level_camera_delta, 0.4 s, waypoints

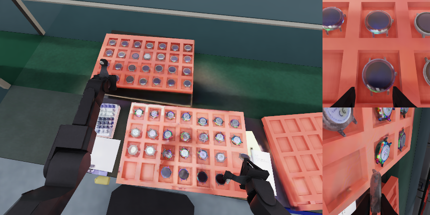R 335 665 80, 15 57 81, 10 -82 56, 10. L -254 685 483, 6 70 71, 100 1 -9, 39. Camera 795, 0 90 43, 100 0 0

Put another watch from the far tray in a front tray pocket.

R498504500500500500493 L504505501500500500499
